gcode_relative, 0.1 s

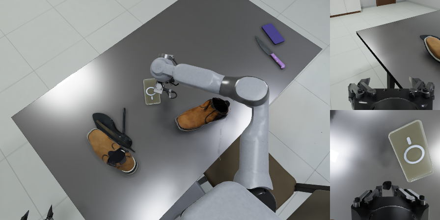R 645 -315 73, 26 -27 -93, 77 64 3, 20. L 416 455 132, 75 -30 -59, -36 -93 0, 88. Camera 146 36 1104, 33 -22 -92, -56 -83 0

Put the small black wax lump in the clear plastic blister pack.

T1 G91 G1 X-6.5 Y24.5 Z-2.7 A-0.3 B0.3 C1.6 S0.0
